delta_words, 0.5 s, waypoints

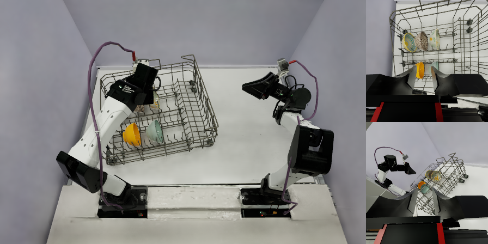R 248 649 535, -88 -19 44, 23 63 74, 42. L -171 673 501, -20 68 70, 98 13 15, 42. Camera 966, 0 87 50, 100 0 0

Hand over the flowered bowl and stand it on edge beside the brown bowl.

R left 1 near 1 tipright 1 open 1 L left 10 down 10 near 36 tipnear 2 ccw 2 tipright 5 open 1
